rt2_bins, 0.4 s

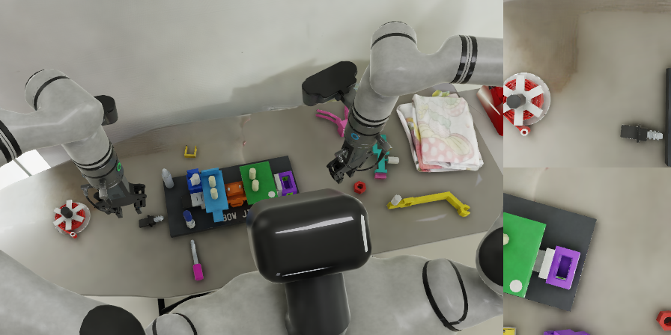R 280 -167 132, 0 0 -100, 33 -94 0, 20. L 290 249 130, 0 0 -100, 3 -100 0, 29. Camera -61 85 870, 47 -9 -88, -20 -98 0

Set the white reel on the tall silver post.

0 128 128 128 128 128 128 179 139 165 126 128 128 132 134
